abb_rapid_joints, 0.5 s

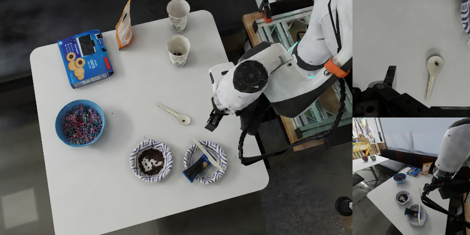R joints -9 -18 32 -151 2 135 63, 392 131 201, 5 -13 -99, 68 73 -7, 89. Camera 590 391 1126, -7 -28 -96, -97 26 0
MoveAbsJ [-8.9,-18.0,31.6,-150.6,1.6,135.1,62.7], vmax, fine, tool0;
g_MoveTo 88.6;

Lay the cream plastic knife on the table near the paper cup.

MoveAbsJ [-11.2,-4.1,37.7,-144.1,-1.0,140.5,81.6], vmax, fine, tool0;
